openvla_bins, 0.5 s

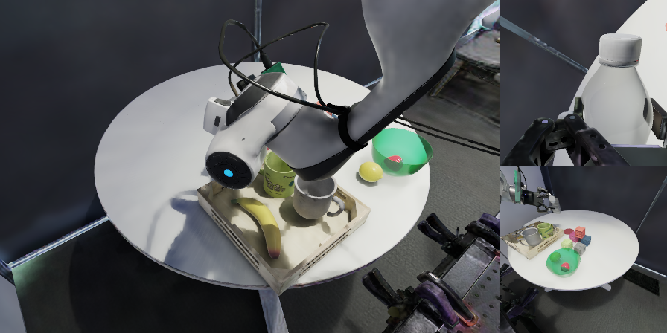R 35 -168 720, 20 -51 83, 50 79 36, 63. Camera 606, 0 -71 -70

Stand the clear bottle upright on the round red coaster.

132 109 142 119 177 74 69
